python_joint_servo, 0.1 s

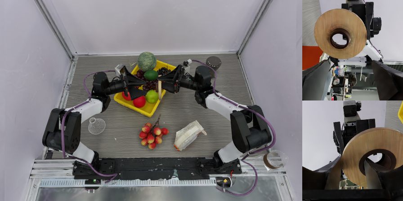R joints 19 89 50 33 -49 89, 332 -28 266, 37 93 -6, -8 -4 -100, 42. L joints -14 89 44 42 59 -89, 313 56 253, 28 -96 -2, 3 -1 100, 74. Camera -170 -1 952, 50 2 -86, 0 -100 -3
right.servo_j([0.337, 1.553, 0.878, 0.583, -0.847, 1.558])
right.gripper.move(0.042)
left.servo_j([-0.245, 1.557, 0.775, 0.742, 1.031, -1.556])
left.gripper.move(0.074)

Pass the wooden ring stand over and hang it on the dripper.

right.servo_j([0.338, 1.527, 0.877, 0.628, -0.871, 1.566])
right.gripper.move(0.000)
left.servo_j([-0.245, 1.571, 0.748, 0.797, 1.012, -1.559])
left.gripper.move(0.075)
